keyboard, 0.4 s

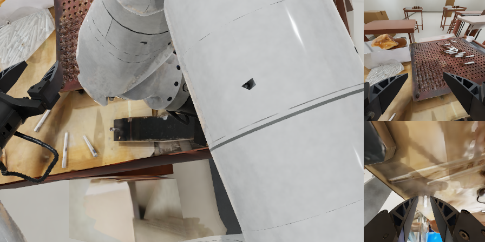R -234 694 87, 39 91 -14, 31 1 95, 26. L -577 564 166, 9 59 80, 99 0 -12, 90. Camera 709, -46 88 9, 89 47 0

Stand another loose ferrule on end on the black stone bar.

R> f3 w1 x26
